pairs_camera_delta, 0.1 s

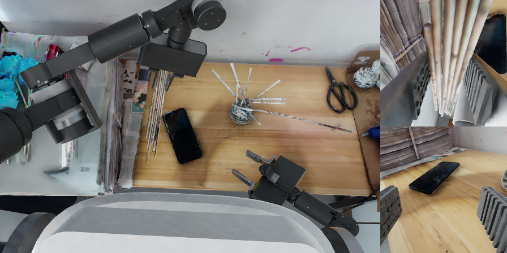R 141 99 958, -78 -48 39, 62 -69 38, 60. L -74 -109 918, -30 56 77, 95 18 25, 28. Camera 1022, 0 -30 -95

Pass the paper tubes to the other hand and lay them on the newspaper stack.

R: position x=+0 y=+0 z=+0 grip=+1 | L: position x=-3 y=-3 z=-4 rotation rx=-0.1 ry=+2.4 rz=+1.3 grip=-5
